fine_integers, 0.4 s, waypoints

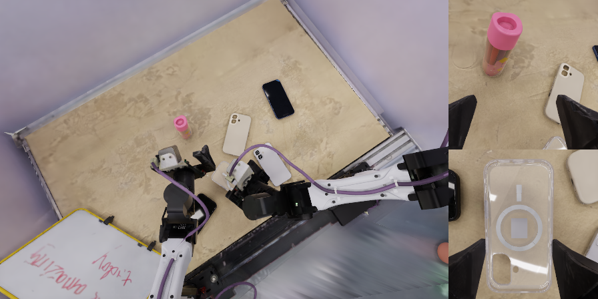R 193 -5 64, 65 29 -70, 38 -92 -4, 75. L 354 74 127, 83 -45 -32, -35 -87 34, 90. Camera 185 62 837, 17 -11 -98, -54 -84 0
19291,-460,6436,-26963,-5098,-11120,7500,35373,7366,12733,22098,-1465,14500,9020

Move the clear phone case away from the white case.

24650,-6030,8630,-27056,-5145,-11133,6272,37419,7700,11196,23260,-3180,17205,9020
